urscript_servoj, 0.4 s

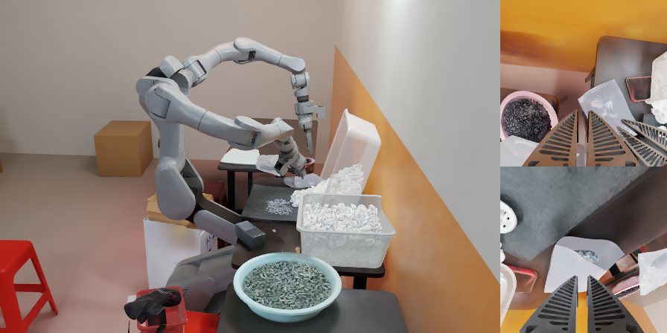R joints -14 -12 -91 -81 -79 35 21, 517 266 38, 27 61 -74, -76 61 23, 16. L joints -41 52 146 -75 -144 58 20, 557 384 125, 17 -6 -98, 9 -99 8, 17. Camera 492 -1764 819, -10 93 -34, 99 10 0
servoj([-0.2473, -0.2102, -1.5879, -1.4189, -1.3855, 0.6161, 0.3723]) # right
rq_move(220) # right
servoj([-0.7089, 0.9103, 2.5536, -1.3085, -2.5165, 1.0201, 0.3508]) # left
rq_move(219) # left

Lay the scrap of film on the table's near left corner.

servoj([-0.2329, -0.2344, -1.5753, -1.4607, -1.3624, 0.6255, 0.3894]) # right
rq_move(178) # right
rq_move(217) # left
